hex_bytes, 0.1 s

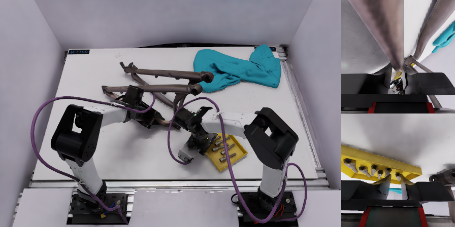R 133 929 434, 15 98 13, -80 4 60, 31. L -67 924 511, 44 83 34, 51 -54 66, 28. Camera 953, -2 86 51, 100 2 0

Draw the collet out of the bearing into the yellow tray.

7F377E7BE8177CC867849800800800800800800FFF
